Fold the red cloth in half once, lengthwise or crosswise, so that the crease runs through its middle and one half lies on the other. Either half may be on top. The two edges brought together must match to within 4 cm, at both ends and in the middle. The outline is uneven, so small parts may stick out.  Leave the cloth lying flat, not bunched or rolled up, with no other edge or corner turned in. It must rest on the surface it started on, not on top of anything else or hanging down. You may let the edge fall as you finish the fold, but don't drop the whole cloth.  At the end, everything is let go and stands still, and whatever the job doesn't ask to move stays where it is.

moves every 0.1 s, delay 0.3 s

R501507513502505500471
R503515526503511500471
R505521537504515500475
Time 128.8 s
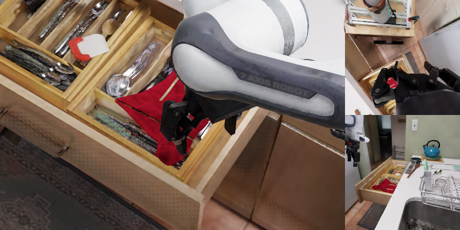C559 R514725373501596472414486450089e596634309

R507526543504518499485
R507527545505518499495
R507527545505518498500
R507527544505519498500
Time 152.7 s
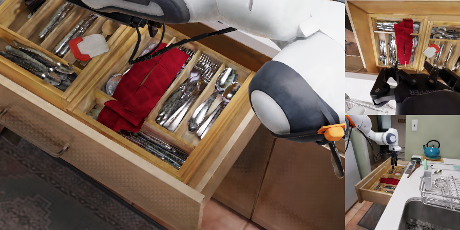C559 R481757458511599499414510550089e549663368

R499515498499499498467
R497530497499497497467
R496541497498496496471
R496548499498495495481
R497550501499495495491
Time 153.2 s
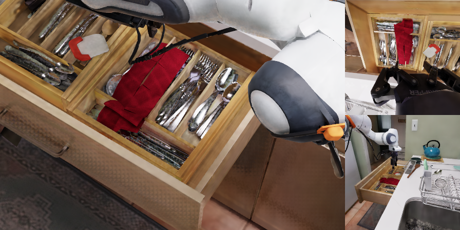C559 R481758457512599499414511549080e549664369

R499547503500495495500
R500545504501496495500
R501540504501496495500
R501534505502497495500
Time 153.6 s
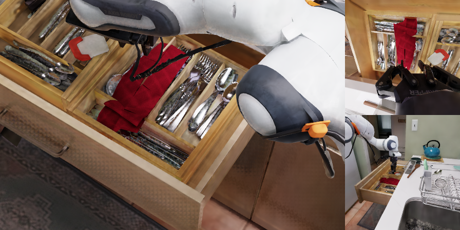C559 R480772455515599495412516546056e545670372

R501523506503497496500
R502518506504497497500
R503514506504498497500
R504513505504498497500
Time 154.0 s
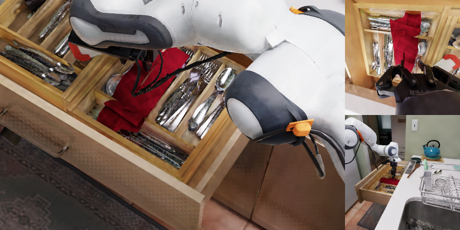C559 R480785455518598492412519544056e543676374

R504512505503498497500
R504508505503498497500
R505507505504498497500
R505507505504498497500
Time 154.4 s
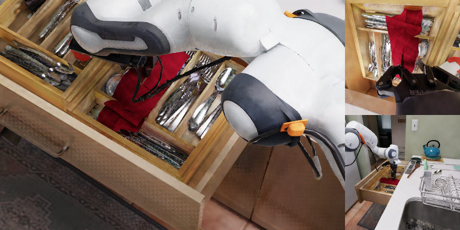C559 R480790455518598493412519543056e542679375

R505508504504498497500
R506509504503498497500
R506508504503498497500
R506506504503498497500
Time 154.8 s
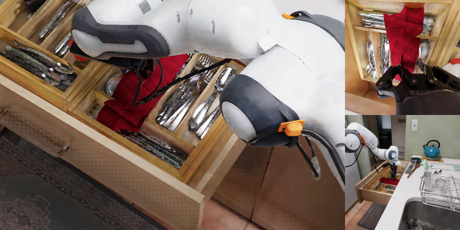C559 R480793455518598493412519543056e541681376

R506503504503498497500
R506502504504498497500
R506501504504498497500
R505501503503499497500
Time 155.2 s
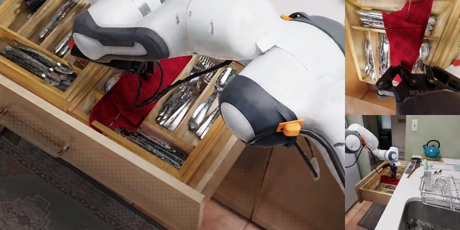C559 R480795455518598493412519543056e541681376

R504501501
R502500499
hold
hold
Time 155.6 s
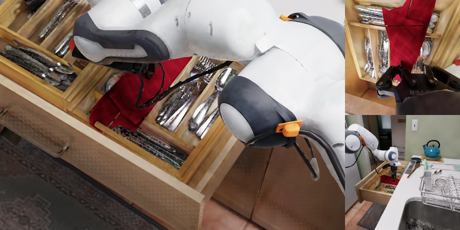C559 R481795456520598495411520542056e541682376

hold
hold
hold
hold
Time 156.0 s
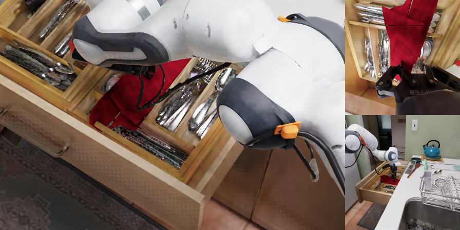C559 R481796456521598496411520542056e540682376

hold
hold
hold
hold
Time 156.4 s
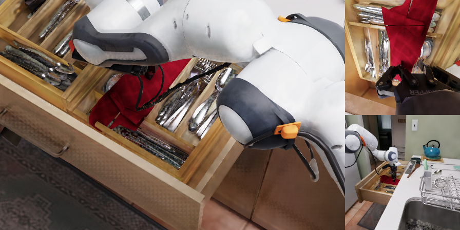C559 R482796456521598496412520542056e540682376

hold
hold
hold
hold
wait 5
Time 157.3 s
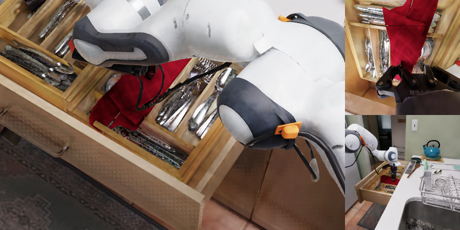C559 R482795456521598496412521542056e540681375

hold
R501503500502501505500
R502505499504503509500
R504506498504503510500
R505503496502503508500
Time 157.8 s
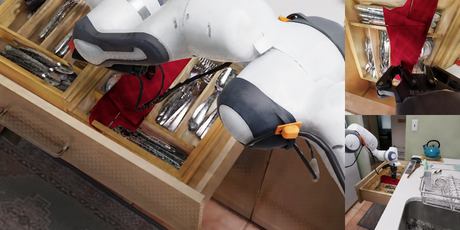C559 R482795456520598496412520543056e540681375

R505502495500502505500
R503502494498502503500
R500503495498502503500
R499503496498502503500
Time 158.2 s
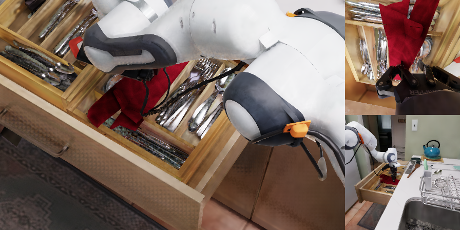C559 R482796457514599502411512544056e542677374

R499503498498501502500
R499502498
R499502499
R499502499
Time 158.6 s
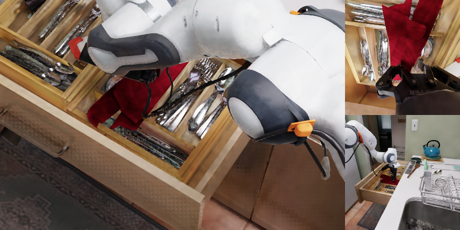C559 R483796456512599501412510545056e543675374

R499502499
R499502499
R500502500
R500502500
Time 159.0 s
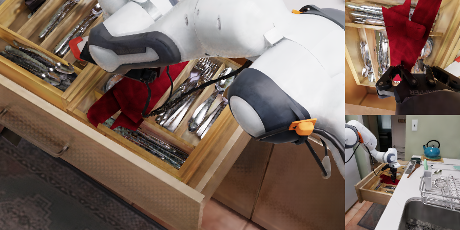C559 R482796456511599500412510546056e544675374

R500502500
R503501498498501497488
R506500497496502494488
R508498497495503491481
R505495501495504490490
R502490504496504490486
R500486506498504490495
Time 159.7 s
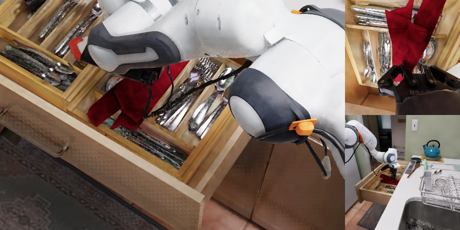C559 R484796454514599497412514546043e543675374

R502482506499503492487
R506478504500503493491
R509479504502503495482
R513479502502503496489
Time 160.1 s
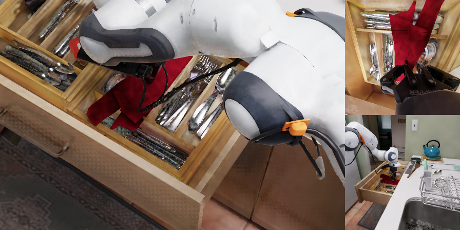C559 R484795453520598491414522546027e542678375

R515480501503503497484
R516479500503502498490
R517477500504502499490
R518475499504502500490
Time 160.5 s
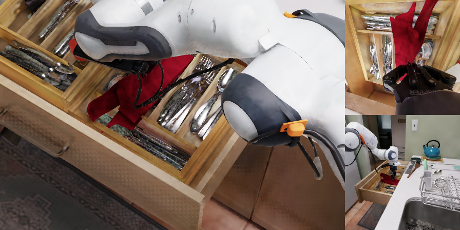C559 R483793453520598491414522547011e542679375

R518476499503502499490
R516478500503502499490
R511485502503502499491
R507490503
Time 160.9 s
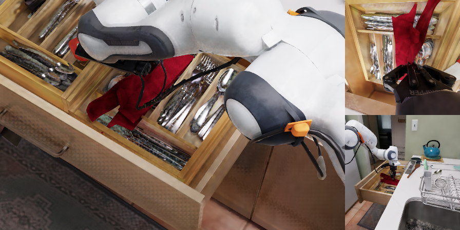C559 R485792452519598492414520547010e543676374

R505492505503501499491
R504493505503501499491
R504493505
R503494503
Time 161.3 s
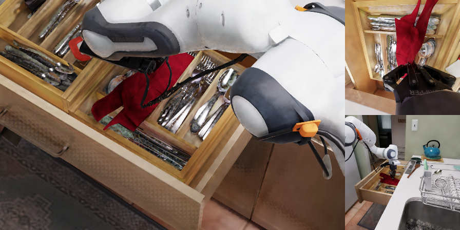C559 R487789452519598492415521548010e544672373

R502496502
R501498501
hold
hold
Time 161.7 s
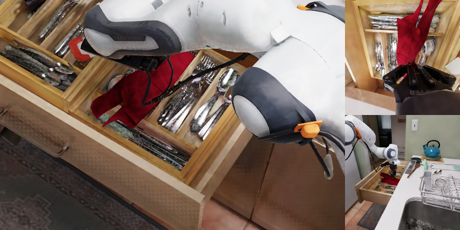C559 R488787452519598493415520549010e544671372

R500501502
R500501502
R500500502
hold
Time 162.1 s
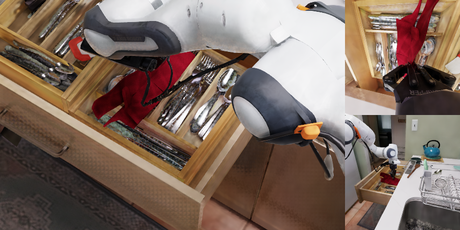C559 R488787452520598494415520549010e544671372

hold
hold
hold
hold
hold
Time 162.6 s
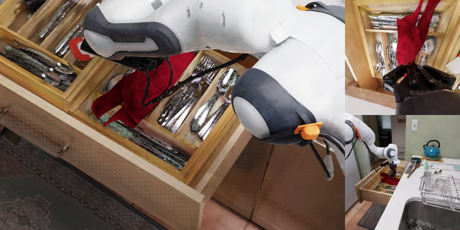C559 R488787453520598495415520549010e544671372

R500494501504499497491
R500488500508498493491
R504487496506498491491
R507489492503498491491
R511492490500499493491
R513495491498500494491
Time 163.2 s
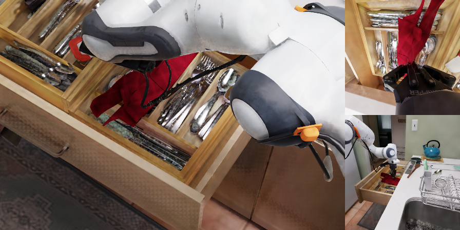C559 R488786453524597499415521549010e544671371

R514498490497500495491
R513499489497500495491
R512500488496500495491
R510500488496500495491
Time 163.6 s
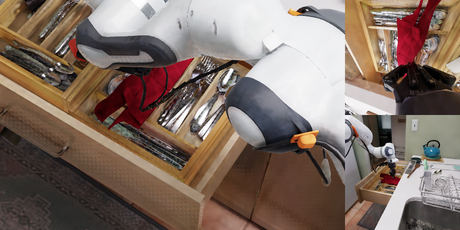C559 R490784452530595502416525548010e542670369

R508500490497500496491
R505500492498500498491
R504500493
R503500493
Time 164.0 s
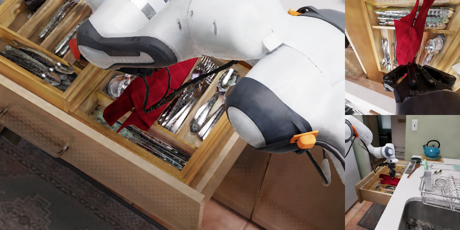C559 R492785451533594500417529548010e542670369

R503500494
R502499494
R502499495
R501499496
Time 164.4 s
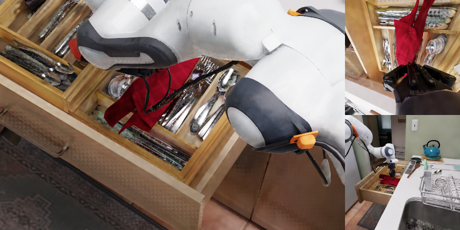C559 R493785451534594500418530548010e542670369

R500499497
R500498498
hold
hold
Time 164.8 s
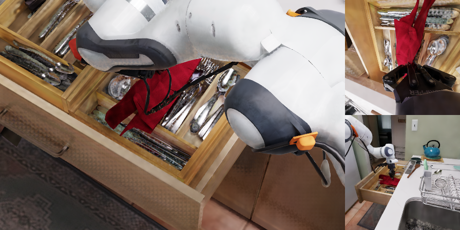C559 R494785450535594499418531548010e542670368

hold
hold
R498501500
R498501500
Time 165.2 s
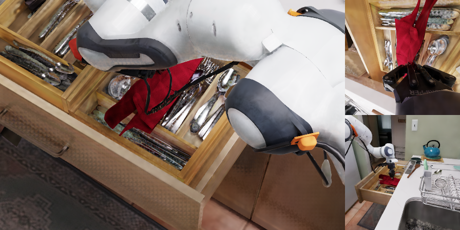C559 R494784449535594499418531548010e542670368

R498501500
hold
hold
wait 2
R497504503498500497491
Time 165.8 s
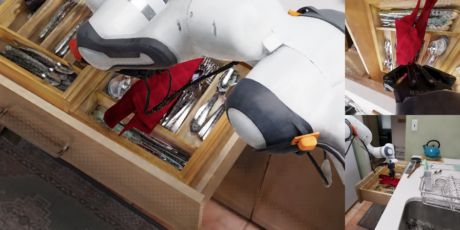C559 R494784449535594498418531548010e542670368

R496507504496501495491
R493510506495501494491
R492511507497501495491
R491514509497501496491
R491515509497501496491
R492514509497501495491
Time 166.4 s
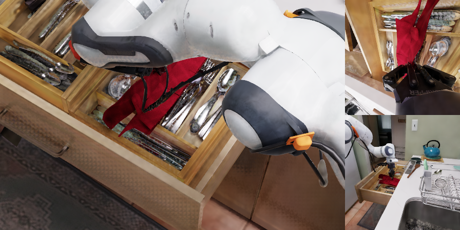C559 R494784448538592495420536547010e541672369

R492515510497501495491
R493513509498501497491
R493511509
R495508508
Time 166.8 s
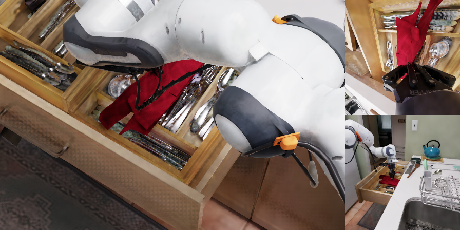C559 R493786448542590491422541547010e538678371

R496505507
R498505506
R498505506
R499505505
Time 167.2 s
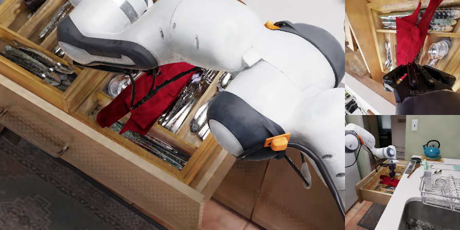C559 R492788449544589490423543547010e536683373

R500504504
R500503503
hold
hold
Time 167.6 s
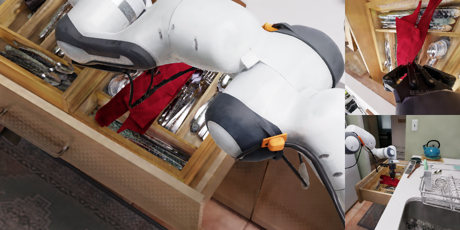C559 R491789450544589490423544547010e536685373

hold
hold
hold
hold
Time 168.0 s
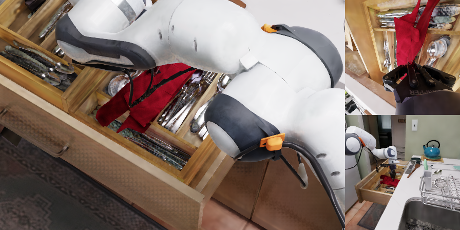C559 R491789451544589490423544547010e536686374

hold
hold
hold
hold
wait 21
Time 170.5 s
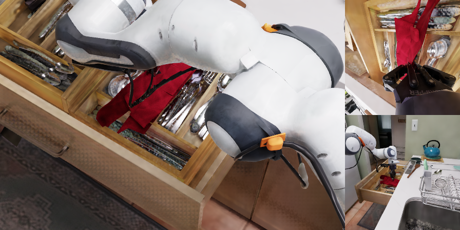C559 R491789451544589489423544547010e536686374

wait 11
R500499501500500500515
R499499501500500500515
R494496504501501504525
R489494507501501508516
R487491508502502512508
R487489507502502514500
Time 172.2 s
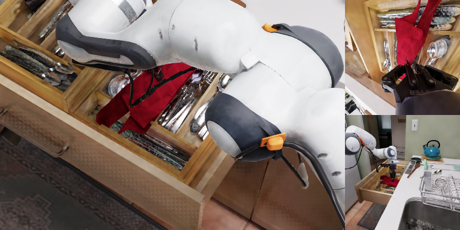C559 R491789451544589490423543547023e536686374

R489492505502502515500
R490497503502501515500
R494500499501500510500
R497504497501500509500
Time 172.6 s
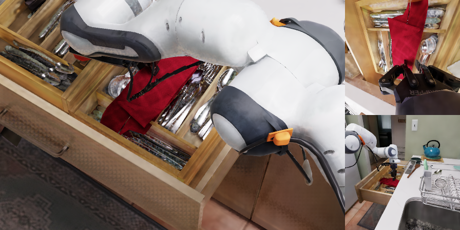C559 R486788455533594492419532550035e538683374

R496506497501500508500
R496507498501500508500
R498505498500499506500
R499505498500499506500
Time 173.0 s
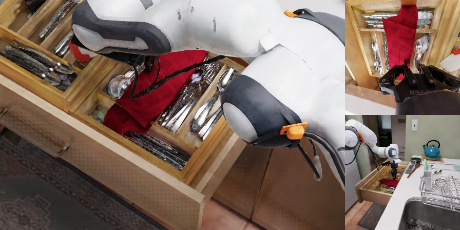C559 R484788457521598495417521552035e542677374

R499506498501499507500
R499505498501499506500
R501503497500499504500
R501501496
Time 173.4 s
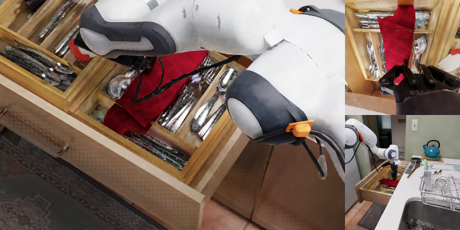C559 R483790457515599497416514552035e543675374

R500499497
R500499497
R500499498
hold
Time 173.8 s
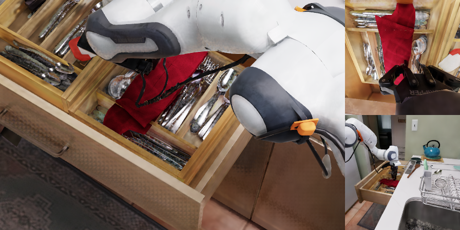C559 R483791457511599498415510552035e544674374

hold
hold
hold
hold
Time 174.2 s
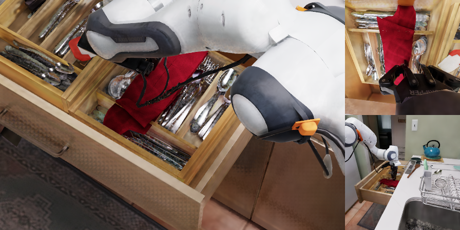C559 R483791456510599497415510552035e544673374

hold
R499481501500500500515
R498461502500500500515
R498445502500501499540
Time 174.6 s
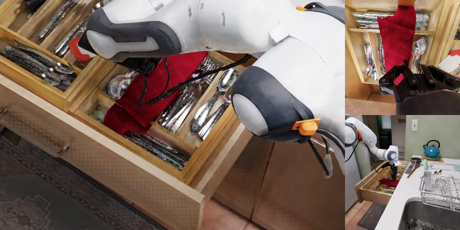C559 R483791456510599497415510551035e545673373

R499435501499501499540
R499428501499500499538
R498426501499500499530
R499448500499500498521
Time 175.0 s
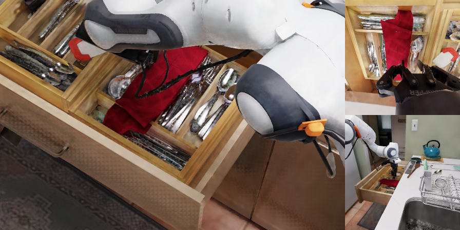C559 R482781457509600498415509551055e546669372

R500471500499501498511
R500492500
R500503501
R499505501
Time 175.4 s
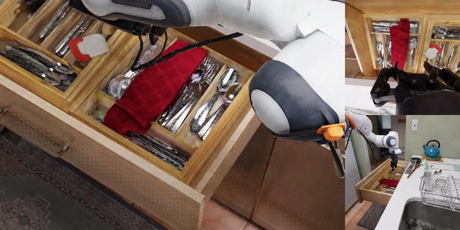C559 R481761457508600498415508551088e549663368

R499505502
R498504503
R498502504
R498500504
